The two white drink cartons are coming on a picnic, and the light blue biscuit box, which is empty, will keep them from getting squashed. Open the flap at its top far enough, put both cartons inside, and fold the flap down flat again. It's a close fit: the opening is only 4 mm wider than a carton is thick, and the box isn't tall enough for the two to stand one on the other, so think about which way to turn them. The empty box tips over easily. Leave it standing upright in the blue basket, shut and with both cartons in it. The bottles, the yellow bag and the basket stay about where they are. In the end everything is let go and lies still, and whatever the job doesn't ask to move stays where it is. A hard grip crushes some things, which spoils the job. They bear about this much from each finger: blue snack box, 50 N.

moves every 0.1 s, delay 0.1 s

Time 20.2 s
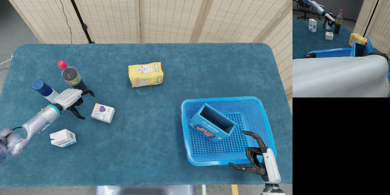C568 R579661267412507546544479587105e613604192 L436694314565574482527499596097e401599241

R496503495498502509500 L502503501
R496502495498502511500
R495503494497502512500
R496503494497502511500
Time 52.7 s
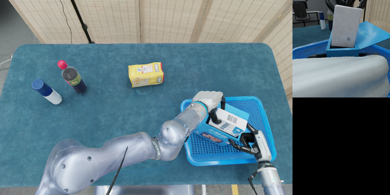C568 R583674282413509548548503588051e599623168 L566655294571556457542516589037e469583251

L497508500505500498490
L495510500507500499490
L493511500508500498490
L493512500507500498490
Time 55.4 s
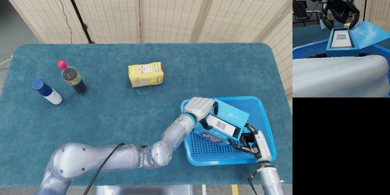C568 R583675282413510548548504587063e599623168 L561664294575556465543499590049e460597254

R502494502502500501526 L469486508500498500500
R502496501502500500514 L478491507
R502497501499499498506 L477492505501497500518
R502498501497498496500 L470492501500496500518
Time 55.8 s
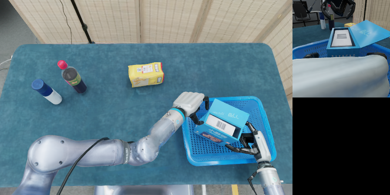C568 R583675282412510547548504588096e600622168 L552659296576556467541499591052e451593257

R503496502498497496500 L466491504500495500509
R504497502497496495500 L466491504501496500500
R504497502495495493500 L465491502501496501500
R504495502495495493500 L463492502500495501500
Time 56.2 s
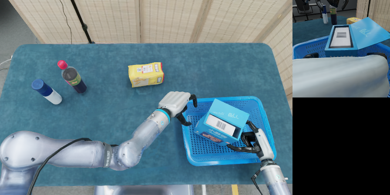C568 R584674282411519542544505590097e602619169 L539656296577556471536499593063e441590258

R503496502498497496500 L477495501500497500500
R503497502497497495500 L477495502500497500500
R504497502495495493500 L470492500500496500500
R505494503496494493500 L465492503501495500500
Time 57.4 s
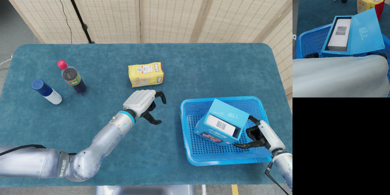C568 R587672283413544524531510595097e611604177 L513650296580556480525499597063e420582254

R502497502497497496500 L494497500
R502497502497497496500 L493497501
R502497502498497496500 L492497501500498500500
R502497501498497497500 L496499500
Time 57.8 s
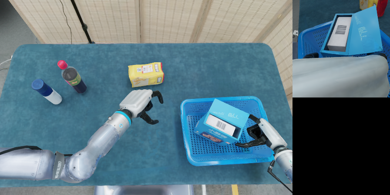C568 R588671284415549519528512595097e613600180 L510649296580557481524499597063e419581253

R501498501498497497500
R501498502
R500498502
hold
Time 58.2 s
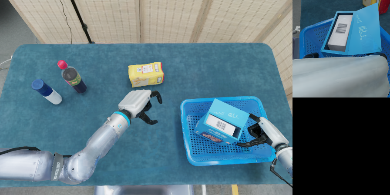C568 R589671284417553515525514596097e614596183 L510649296580557482523499597063e418581253

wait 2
R500492501
R500485501
R500478499
R500476497
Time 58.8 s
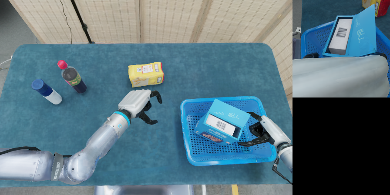C568 R589667284416553515525513596097e614593183 L510649296580557482523499597063e418581253

R498476492
R495478487
R493484481
R491489478
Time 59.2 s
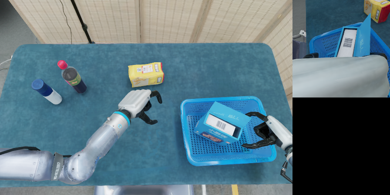C568 R586657281416552515525513596097e613586178 L510649296580557482523499597063e418581253

R491498476
R490504477
R491510479
R493513483
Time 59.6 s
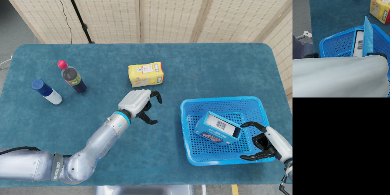C568 R582657271416553514525513596097e610587168 L510649296580557482523499597063e418581253

R495514489
R496515492
R498511496
R500509498
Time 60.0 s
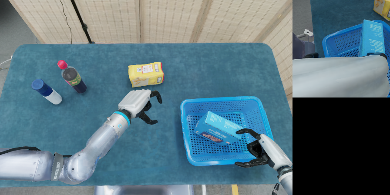C568 R580662267416553515525513596097e608593163 L510649296580557482523499597063e418581253

R500505499
hold
R501495500
R502491500
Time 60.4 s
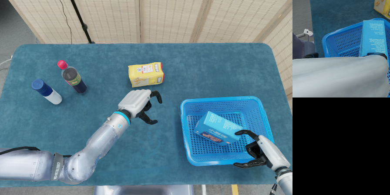C568 R580663267416553515525514596097e608593163 L510649296580557482523499597063e418581253

R510485500
R517482500
R526484499
R526487499
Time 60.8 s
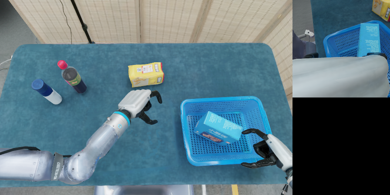C568 R585657267416552515526514596097e609582166 L510649296580557482523499597063e418581253

R524489499e500462525
R518491499e499473521
R515493500
R512496500
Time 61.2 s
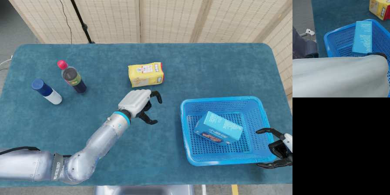C568 R594653267416552515526514596097e609568175 L510649296580557482523499597063e418581253

R510497499
R508497499
R506498499
R506498500
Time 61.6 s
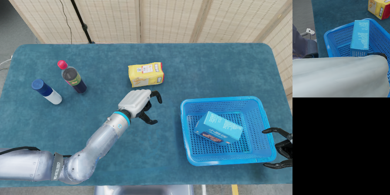C568 R598652266416552515526513596097e609565177 L510649296580557482523499597063e418581253

R506498500
R507498499
R505499499
R502500500
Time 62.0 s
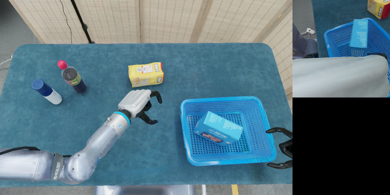C568 R600651266416552515526513596097e609564179 L510649296580557482523499597063e418581253

hold
hold
hold
hold
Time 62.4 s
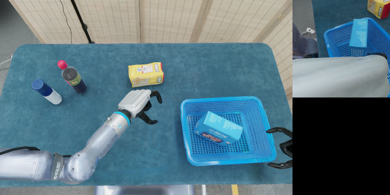C568 R601651267416553515526513596097e609564179 L510649296580557482523499597063e418581253

hold
hold
hold
hold
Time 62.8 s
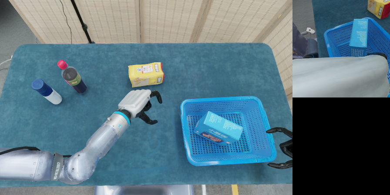C568 R601651266416553515525513596097e609564179 L510649296580557482523499597063e418581253

hold
hold
hold
hold
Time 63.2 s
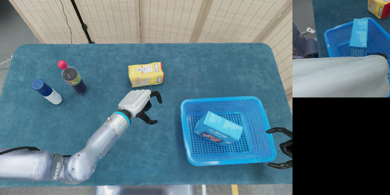C568 R601651266416553515525513596097e609564179 L510649296580557482523499597063e418581253

done
